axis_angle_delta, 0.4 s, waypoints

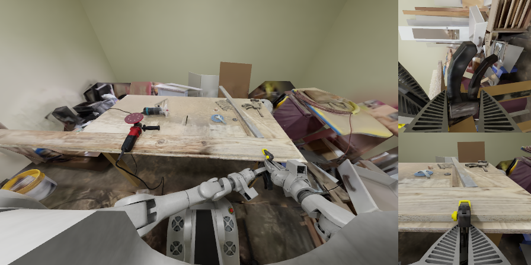R 250 -356 13, 89 -4 -46, -5 -100 0, 13. L 228 -351 -62, 38 -90 -20, 0 21 -98, 63. Base. Camera -103 27 552, 74 0 -67, 0 -100 0

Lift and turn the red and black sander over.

right position: 0.0 0.0 -0.1; rotation: 0.88 0.47 -0.11 0.1; gripper: 1.4
left position: 0.0 0.0 0.2; rotation: -0.05 0.03 -1.00 0.4; gripper: 7.4
base: 0.0 0.0 0.0
